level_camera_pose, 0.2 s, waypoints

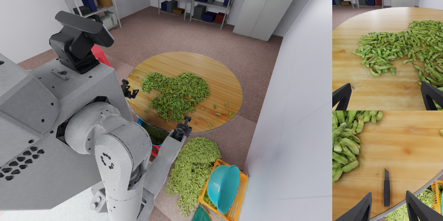R 148 847 468, 36 69 63, 87 -1 -49, 45. L -263 743 766, 50 31 81, 85 0 -52, 89. Camera 906, 0 80 59, 100 0 0
R537712367536569563587499451045 L434686442550531581585500448089

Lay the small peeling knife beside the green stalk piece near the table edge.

R537713367534571561588499452046
